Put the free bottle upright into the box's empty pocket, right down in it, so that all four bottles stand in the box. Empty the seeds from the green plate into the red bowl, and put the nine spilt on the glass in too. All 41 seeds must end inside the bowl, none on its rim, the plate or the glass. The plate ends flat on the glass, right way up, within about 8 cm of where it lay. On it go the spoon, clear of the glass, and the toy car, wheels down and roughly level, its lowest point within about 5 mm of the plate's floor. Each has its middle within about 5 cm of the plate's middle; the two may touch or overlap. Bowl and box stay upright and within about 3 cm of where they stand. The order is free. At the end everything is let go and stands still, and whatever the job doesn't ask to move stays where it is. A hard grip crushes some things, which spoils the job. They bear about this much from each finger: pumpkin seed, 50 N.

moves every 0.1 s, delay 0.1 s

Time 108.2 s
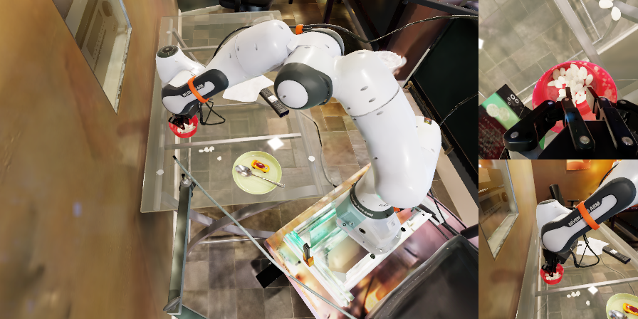C558 R445717426498600499453498412027e540601374

R501501503
R500501501
hold
hold
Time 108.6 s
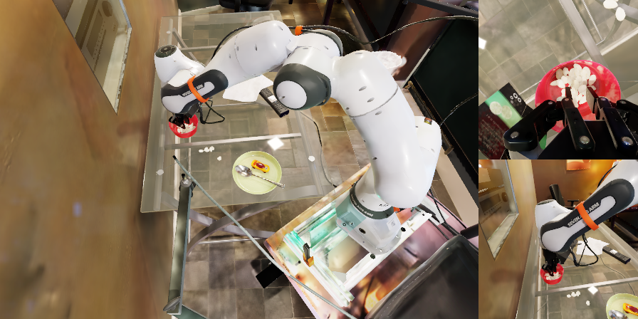C558 R445717427499600500454499411027e540602375

hold
hold
R501494500
R501489500
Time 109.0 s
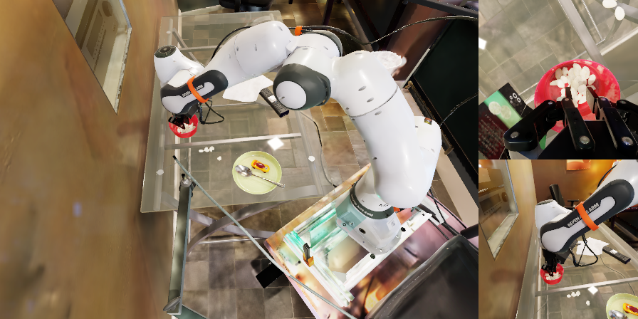C558 R445717427499600500453499412027e540602375

R501479500
R502471499
R503475498
R504481497
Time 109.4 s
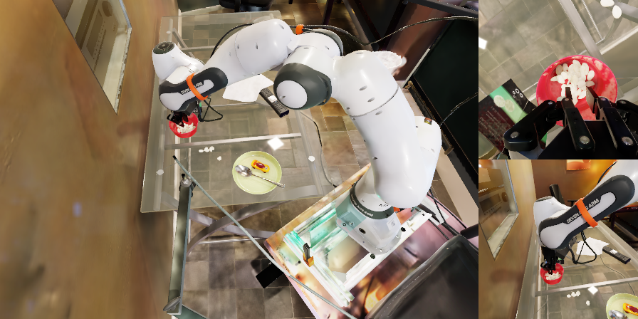C558 R444713428499600500453500412027e541601374

R505489497
R505494497
R505496497
R505496497
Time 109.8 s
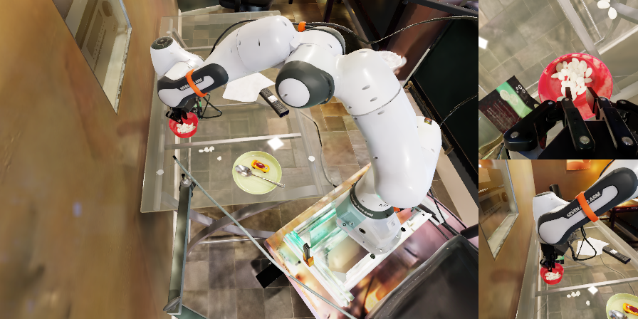C558 R444711428499600500453500412027e541599374

R505497497
R505497497
R504498497
R502499498
hold
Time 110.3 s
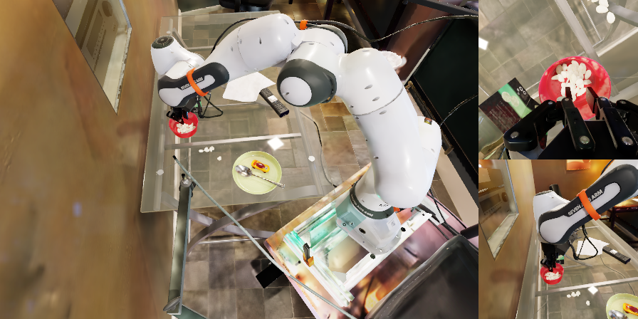C558 R445710427500600500453500412027e542598374

hold
R498502501
R498501501
R498501501
R498501501
R498501501
R498501501
R498501501
R498501501
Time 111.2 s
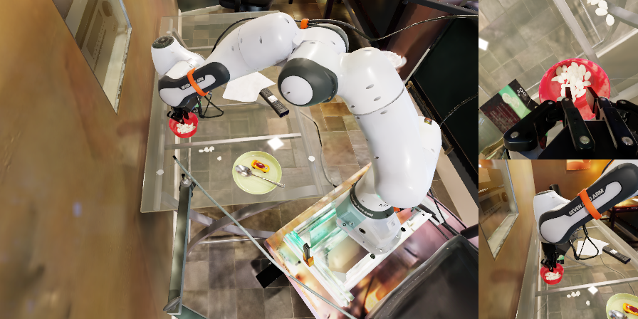C558 R445710427500600500453500412027e542598373

R498501501
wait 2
R502502496500498500500
R504502492500497500500
R511501480500491500500
R518499469499485500500
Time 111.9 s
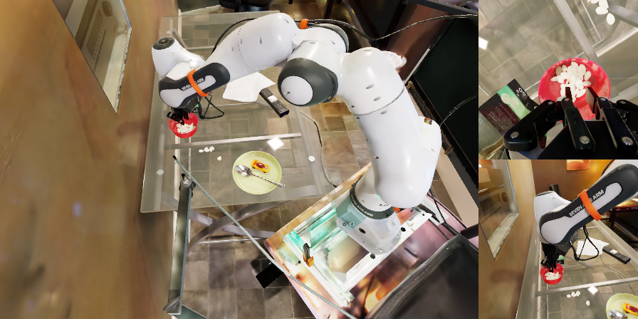C558 R445711426499600500454500411027e543596373

R525496460499481499500
R530493455500479499500
R530491460501481499500
R531498462501480499500
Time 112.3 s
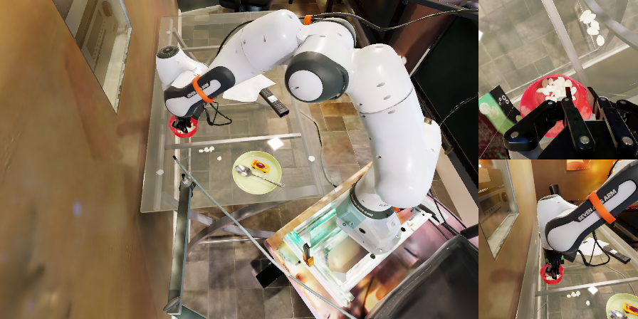C558 R450712415499600498469498405027e545591370

R530505465502480499500
R526509471502482500500
R521513478502486500500
R516514484501489500500
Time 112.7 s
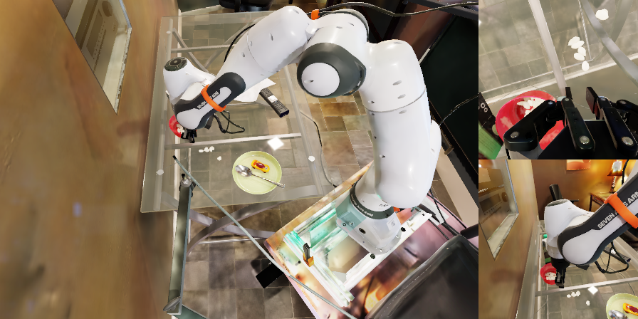C558 R457716405499600498483498401027e548586368

R511513489501491500500
R508510492501492500500
R505508494502493500500
R503507495502494500500
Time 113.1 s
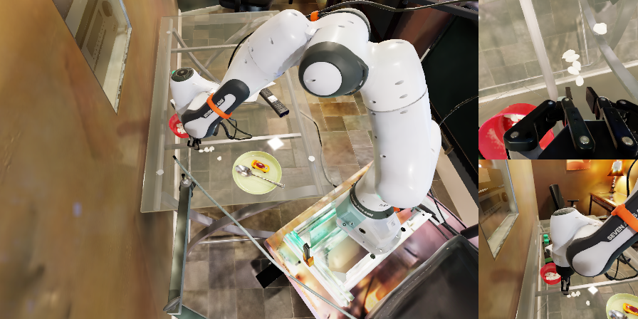C558 R460720402499600498488498401027e549585367

R501506496501494500500
R500506496501494500500
R500507497501494500500
R499507497501495500500
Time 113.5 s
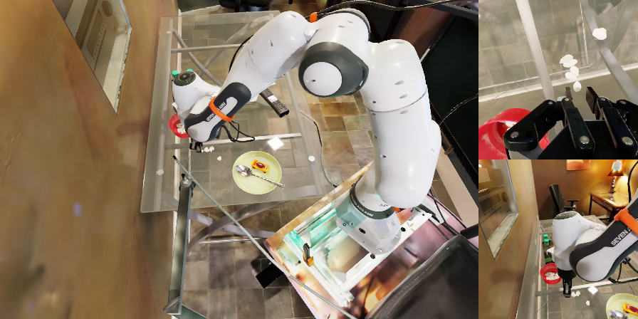C558 R461722401499600498490498401027e549585367

R498506498501495500500
R497504499501495500500
R496502500501496500500
R496502500501496500500
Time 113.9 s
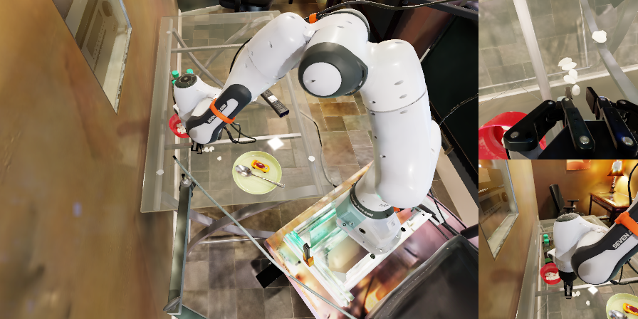C558 R462723400499600498490498400027e548585367

R496501500501496500500
R496501500501496500500
R496501500501497500500
R497501501
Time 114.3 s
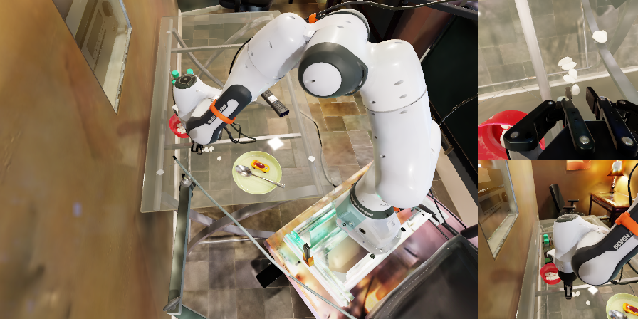C558 R462723400500600499493499400027e548585367

R497501502
R498501502
R498500502
R498500502
R498500502
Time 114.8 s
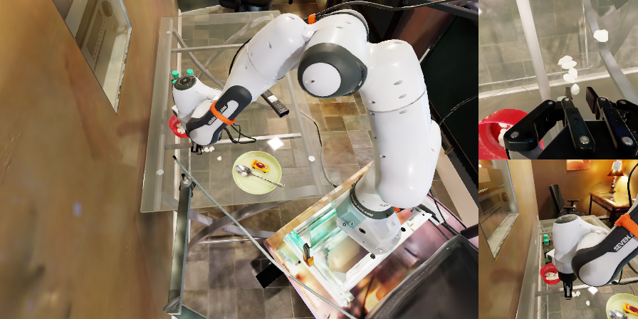C558 R461724400499600499494499400027e548586367

hold
hold
hold
hold
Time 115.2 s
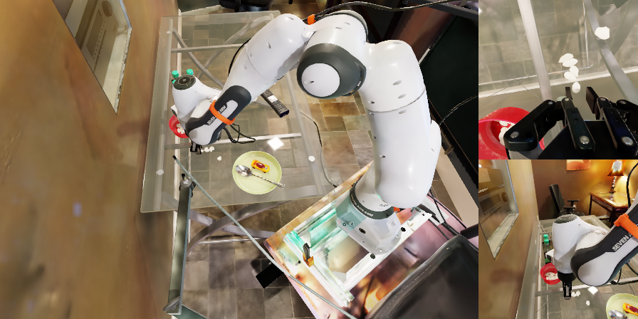C558 R461724401499600499494499400027e548586368

hold
R502501500
R503503501
R503505501
R503506501
R502507501
R501507501
R500506501
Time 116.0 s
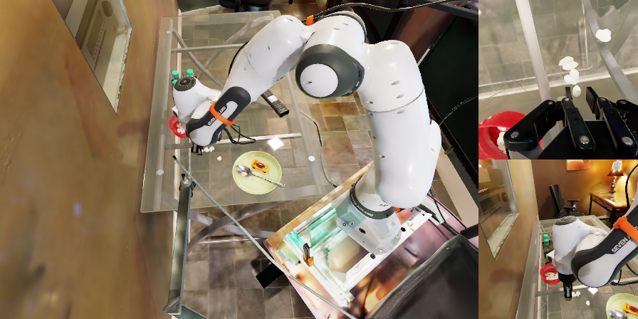C558 R462726400500600499494499400027e547587368

R499506502
R499505502
R499505502
R499505501501500501473
R499505501501500501473
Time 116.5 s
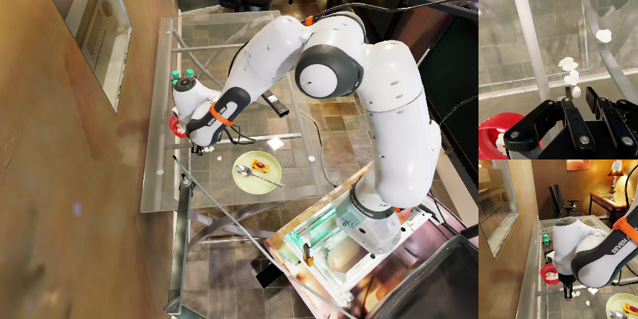C558 R462726400500600499494499400025e547587368

R500506501500500501475
R501506500500500500485
R501506499500500500490
R501506499500500500490
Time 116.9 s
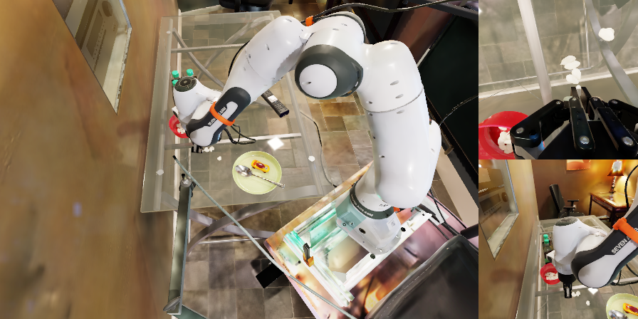C558 R461726401499600500494500400010e548587368

R501506499500500500490
R501506499
R501506499
R501506499
R501506499
R501503499
R501500499
R501492499
R501484499
R501472499
R501460499
R503462498
R506468496
R507478494
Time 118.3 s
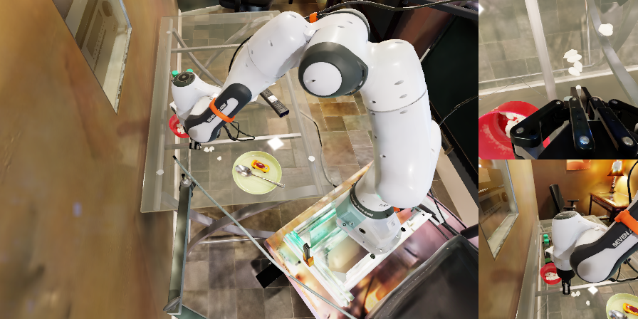C558 R460720402498600501494501400010e549585367

R508485492
R509488492
R509489492
R507489493
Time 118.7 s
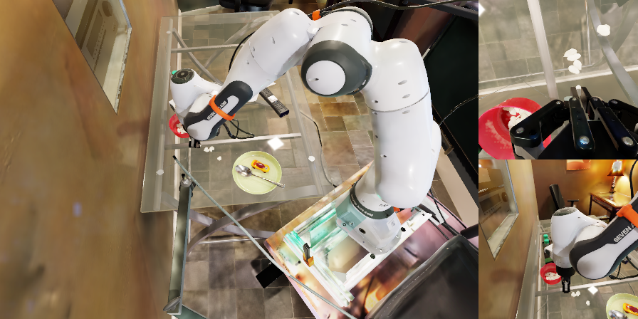C558 R460718402499600501494501400010e550584367

R506490495
R505493496
R503497498
R502501499
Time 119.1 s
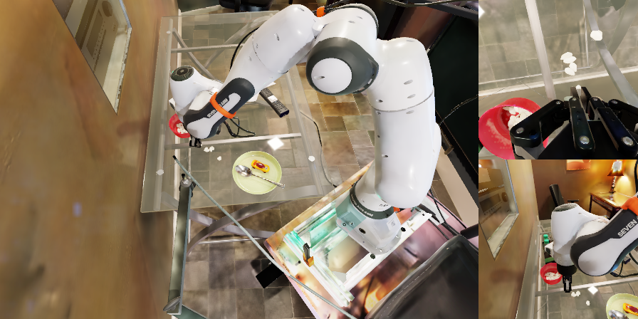C558 R461715401500600500494500400010e551582366

R500502500
R499503501
R498502501
R497501501
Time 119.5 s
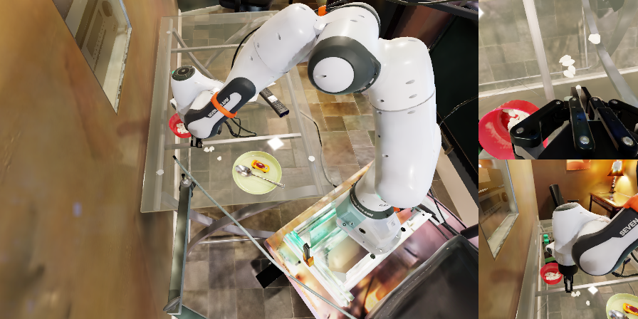C558 R462715401500600499494499400010e552581366

R497501501
R497501501
R497501501
R497501501
R497501501
R495498505500499500490
R492495509500498500490
R485488519500495500490
R480483528500492500490
R483486524499493499490
R480492529499492499490
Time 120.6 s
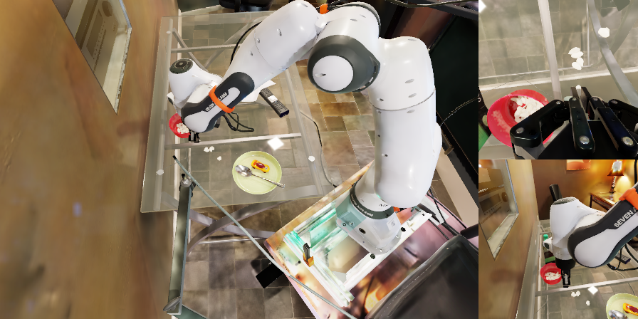C558 R458710407498600500500500400010e552582367

R477497532499490498490
R474501534499489498490
R471506538499488498490
R469510541499488498490
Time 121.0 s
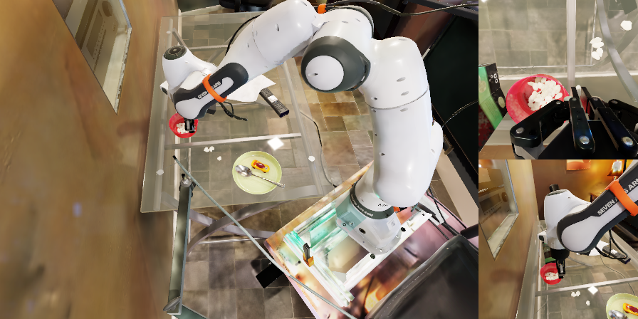C558 R453708416498600500511500401010e549587371

R473511534500490499490
R477519528500492499490
R482525522500493498490
R487527515500494498490
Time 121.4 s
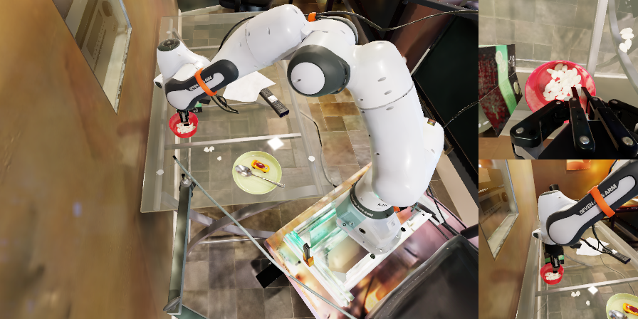C558 R447711424498600498520499402010e546595376

R490526512501495498490
R493518508501497498490
R495510507502498498490
R496504506502499498520
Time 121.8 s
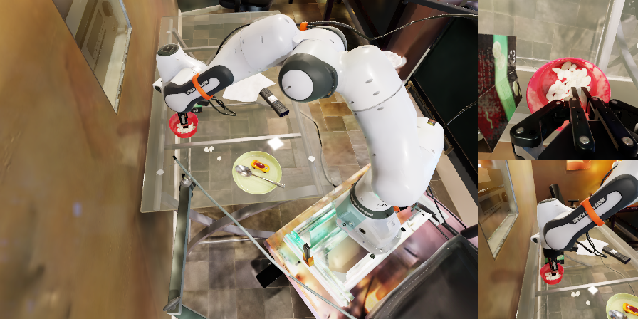C558 R445717425498600497523498403010e543600378

R497501505502499498520
R498501505502499498520
R500503504502499497511
R500503504502499498500
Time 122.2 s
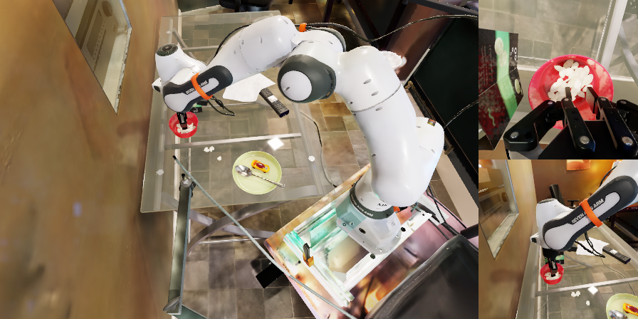C558 R444717426498600498523498403031e543601378

R500503503
R499502501
hold
hold
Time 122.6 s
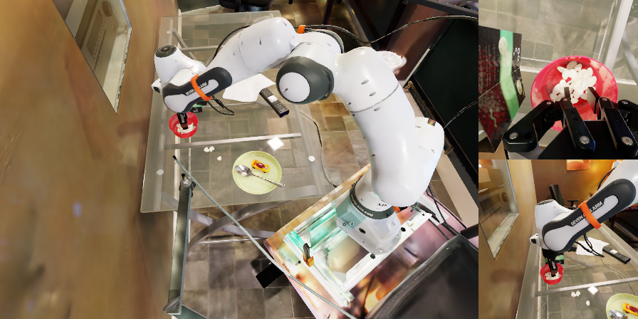C558 R444718427499600499525499403030e542602378

hold
hold
hold
R501494500
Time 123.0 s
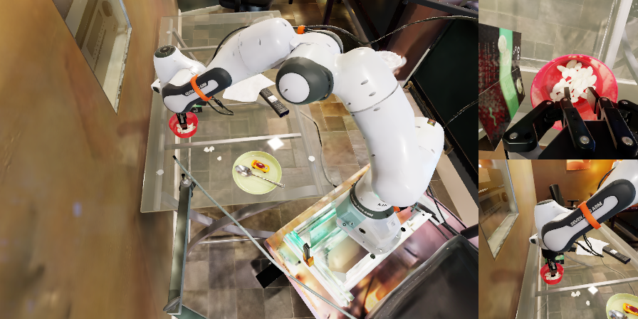C558 R444718427499600499524499403030e542603378

R502489500
R502479500
R502471500
R503474499
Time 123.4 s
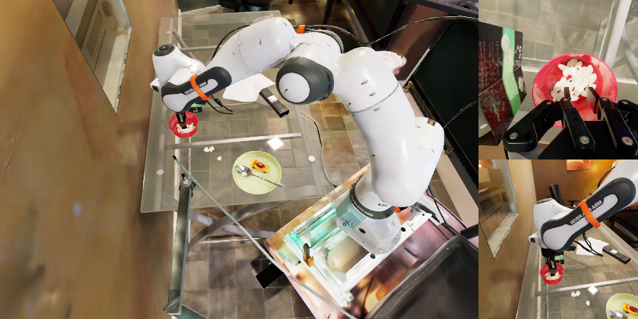C558 R443715428499600499524500403030e542602378

R504481498
R504489497
R505495496
R505497496
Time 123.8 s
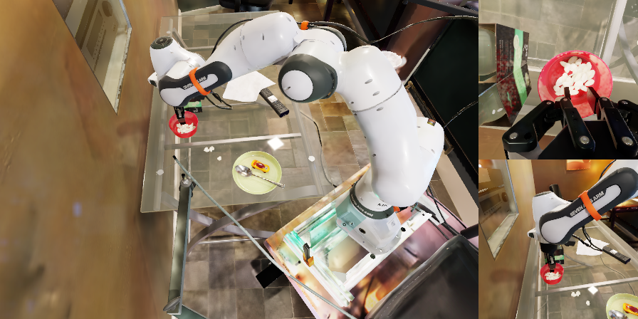C558 R443711428499600500524500403030e543600377

R504497496
R504497496
R504497496
R504498496
R503498497
R502499498
